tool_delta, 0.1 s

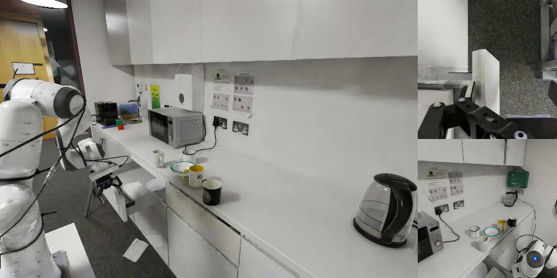R -507 659 951, 38 91 -16, -72 18 -67, 88. Camera 580, 1 31 95, 100 -2 0

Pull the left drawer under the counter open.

R508574486487496496500
